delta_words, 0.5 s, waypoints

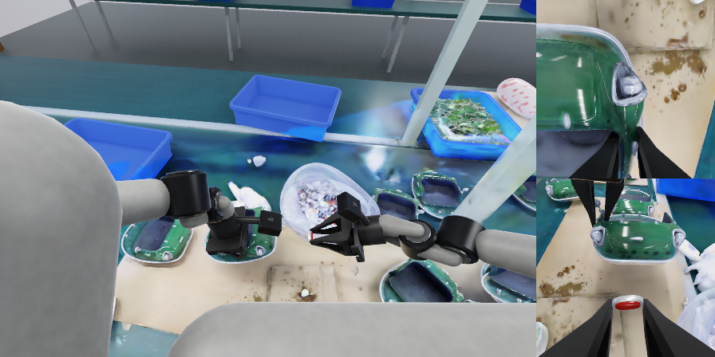R 103 490 304, -89 43 14, 13 -6 99, 24. L -60 524 284, 22 97 -7, -5 -6 -100, 13. Base. Camera 651, 0 72 70, 100 0 0

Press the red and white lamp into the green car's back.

R left 32 down 5 near 11 tipnear 5 cw 10 tipleft 7 close 24 L left 2 down 3 near 5 tipnear 1 close 13 B500500500
